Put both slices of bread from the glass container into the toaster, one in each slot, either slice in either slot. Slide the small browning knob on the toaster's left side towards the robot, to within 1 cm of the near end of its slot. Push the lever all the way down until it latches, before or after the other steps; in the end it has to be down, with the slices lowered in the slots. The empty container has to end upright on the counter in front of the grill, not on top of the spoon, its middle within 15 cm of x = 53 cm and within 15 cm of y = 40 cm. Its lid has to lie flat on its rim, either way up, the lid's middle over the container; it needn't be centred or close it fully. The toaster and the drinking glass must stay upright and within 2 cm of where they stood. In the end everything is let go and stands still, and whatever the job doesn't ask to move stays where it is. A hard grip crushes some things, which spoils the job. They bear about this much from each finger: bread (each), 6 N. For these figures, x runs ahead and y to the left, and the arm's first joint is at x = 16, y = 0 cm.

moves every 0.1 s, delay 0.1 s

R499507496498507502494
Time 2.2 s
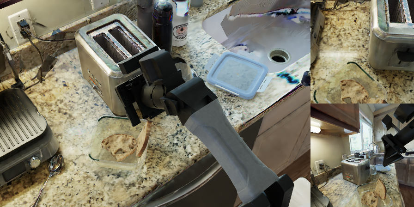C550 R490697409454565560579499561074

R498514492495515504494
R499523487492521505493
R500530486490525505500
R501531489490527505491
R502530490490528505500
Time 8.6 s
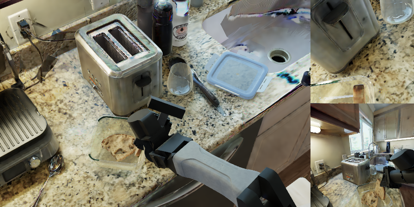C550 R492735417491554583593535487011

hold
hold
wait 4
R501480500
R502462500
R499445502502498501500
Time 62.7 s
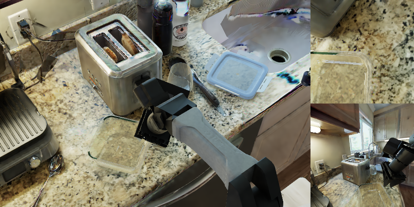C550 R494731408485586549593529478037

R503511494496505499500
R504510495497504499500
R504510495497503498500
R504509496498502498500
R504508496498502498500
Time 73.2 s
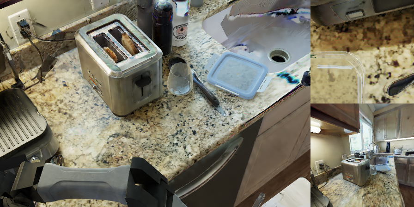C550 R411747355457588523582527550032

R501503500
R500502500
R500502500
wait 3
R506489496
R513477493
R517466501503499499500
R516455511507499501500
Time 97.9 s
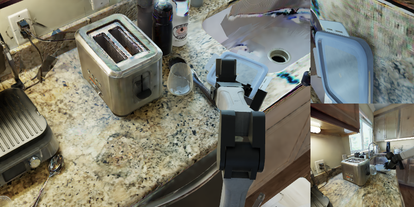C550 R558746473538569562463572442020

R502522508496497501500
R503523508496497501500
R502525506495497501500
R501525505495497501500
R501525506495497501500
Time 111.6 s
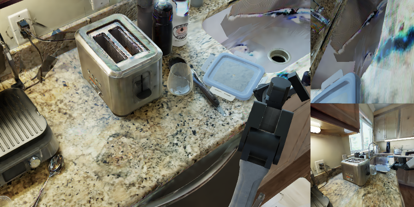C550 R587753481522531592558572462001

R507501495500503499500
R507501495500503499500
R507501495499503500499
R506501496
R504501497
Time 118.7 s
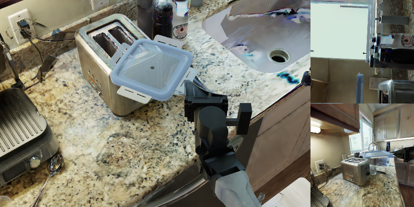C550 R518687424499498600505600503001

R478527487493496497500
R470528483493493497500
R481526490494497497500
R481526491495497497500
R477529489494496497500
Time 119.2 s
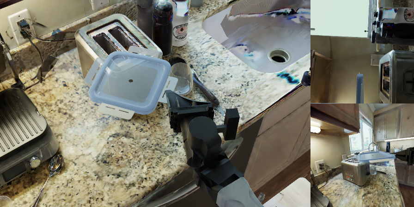C550 R507687415487498599504600503001

R469530485494494496500
R480528491494497496500
R480528492495498496500
R477529490495497495500
R468531485495494495500
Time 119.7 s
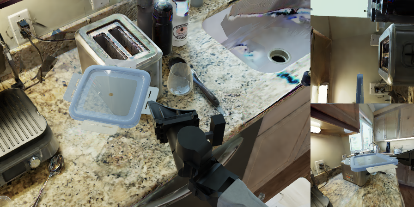C550 R495688407474499596504600502001

R478529492496497495500
R477531493496497494500
R474532491496497493500
R466534486496494492500
R476533492497497492500
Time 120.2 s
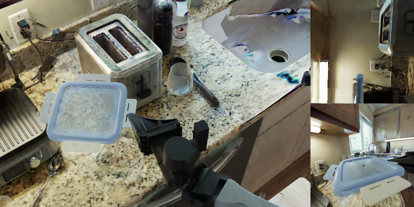C550 R482690398461499592504600503001

R476534493497497491500
R472534490498496491500
R465536485498494490500
R475535491498496490500
R476537492499497489500
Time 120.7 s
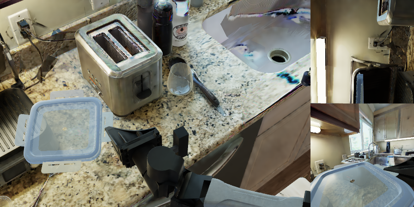C550 R470694391450500587505600503001

R472536489500496490500
R465539484499493489500
R474539490499495489500
R475536490500495490500
R471534486500494491500
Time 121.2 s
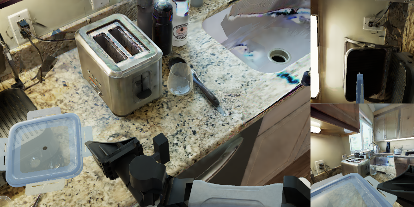C550 R459697385442500582507600504001

R464540481500491489500
R473536487500494490500
R473529487501493492500
R469526484501492493500
R463529480501490492500
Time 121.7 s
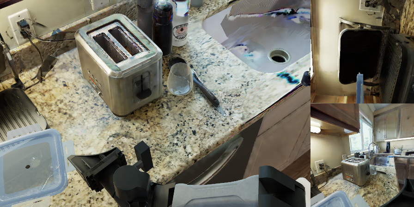C550 R447705378434504575511599505001

R470525485501492493500
R471521485502492494500
R467519483502491495500
R463522480502490494500
R471523483502491493500
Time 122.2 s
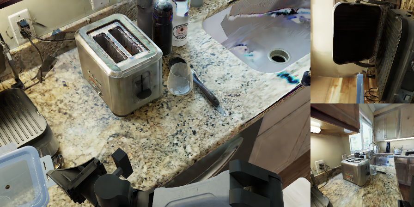C550 R435710371425505566513599507001

R475522486502493494500
R477519488502494495500
R478518489501494495500
R481520491501495495500
R484518492501496495500
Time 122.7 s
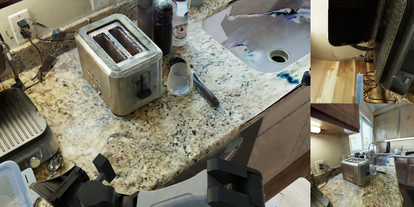C550 R427713365420507560515598509001

R486518493502496495500
R488517494502497495500
R488518495502497495500
R488518496501497495500
R488518496501497496500
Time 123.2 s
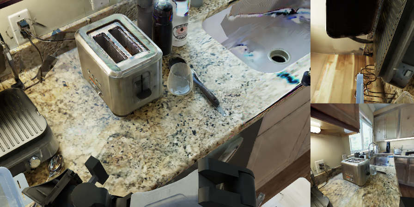C550 R423714363418508556516598510001

R491517497501498496500
R493517498501499496500
R495516499502499496500
R495515499502500496500
R496515500501500495500
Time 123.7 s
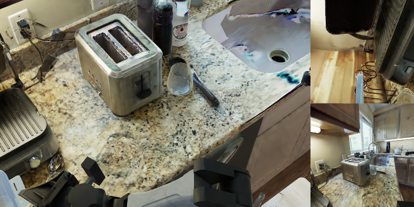C550 R422715362417507555515598510001

R496516500501500495500
R497514501501500496500
R498510501501500497500
R500505501
hold
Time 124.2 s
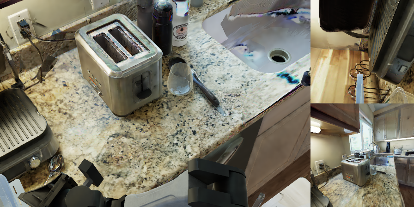C550 R420718362417510555519598511001

hold
hold
R495514500501500498500
R490527500502500496500
R488534500502500495500
R493534500503500494500
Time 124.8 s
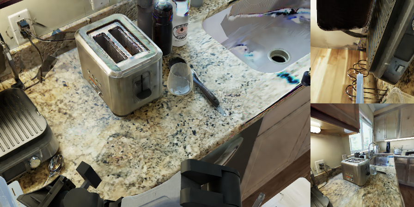C550 R418725362417511555522597513001

R497526499503500496500
R500520499502500496500
R502524499502500495500
R503525499502500495500
R504527499502500494500
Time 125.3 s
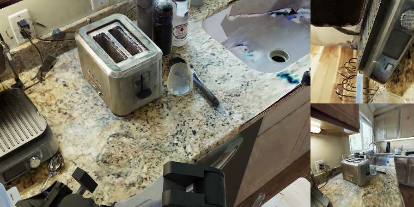C550 R416729362417510555521597515001

R506527499502500493500
R506527498501500494500
R506527498501500494500
R506529499501500493500
R507529499502501493500
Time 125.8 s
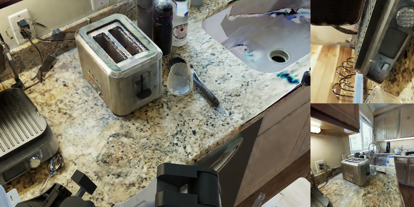C550 R415732362417511555523596515001

R507525499502501494500
R508522499501501494500
R508520500501501494520
R508519500501501495520
R508519500501501495515
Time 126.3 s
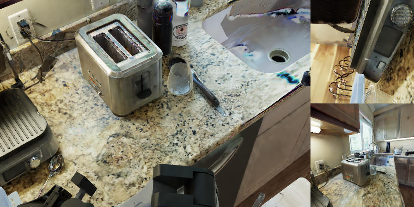C550 R415734362417511554523596516023

R508519500501501495500
R506516500501501495500
R503509501501501497500
R502504501
R501504501
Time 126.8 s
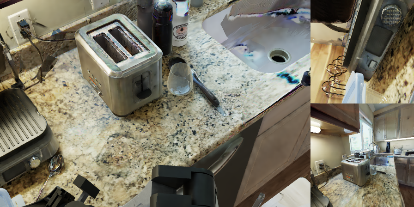C550 R417738362418513555527595517020

R501503500500500499519
R500501500500500500519
R500501500500500500507
hold
hold
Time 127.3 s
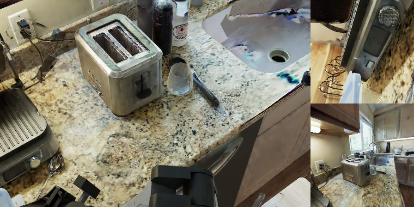C550 R417739362418514555528595517038

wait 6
R507497501
R514495503
R519491505
R520479506500500503500
R518473505499496503500
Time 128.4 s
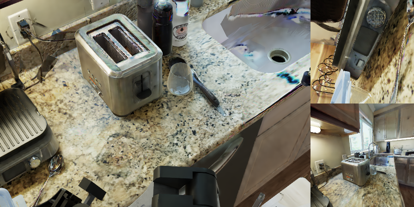C550 R422741362418517555530594517038

R517474505498492501500
R514474504496486498509
R511473499495480497509
R508470495494476498500
R506465491494473499500
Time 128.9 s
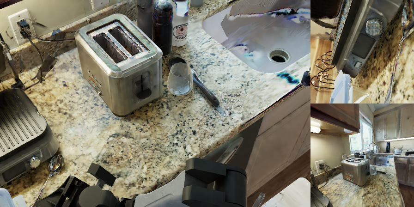C550 R430739365415529544538591515047

R503460488494472499506
R502453487494471501507
R503451488495471502500
R505452488495471502500
R507454488495471502507
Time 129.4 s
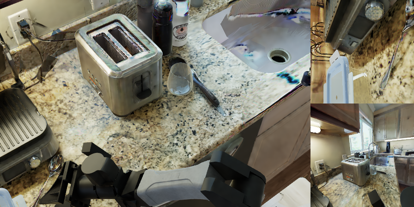C550 R433734364411544513546588516054

R508454489495471502507
R509456490496471502500
R509461491496471501500
R505471493498478502500
R502477495500486505500
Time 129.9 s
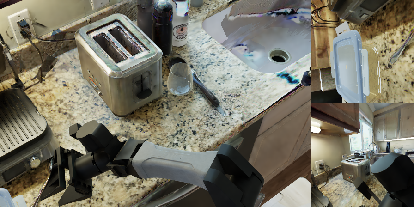C550 R437724361415550482546586521061

R501481497501492506500
R501484500500496505500
R500485503500498504500
R500485504500499503500
R499487504
